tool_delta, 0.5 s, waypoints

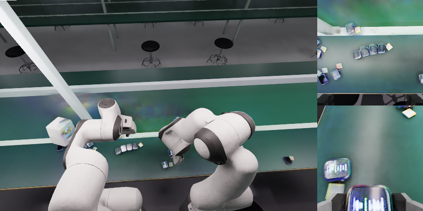R 79 1043 433, -38 93 -4, -13 -1 99, 50. L -226 793 429, -2 100 0, 100 2 5, 78. Camera 1107, -1 78 63, 100 1 0

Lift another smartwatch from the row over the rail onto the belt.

R501588499502499502495
